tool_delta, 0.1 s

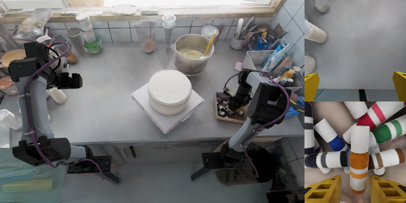R 472 824 455, 9 98 -18, 90 -1 43, 31. L -370 575 442, -3 88 47, 100 1 6, 93. Camera 882, 0 85 52, 100 0 0

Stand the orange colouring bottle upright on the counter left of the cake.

R506504502498501500499
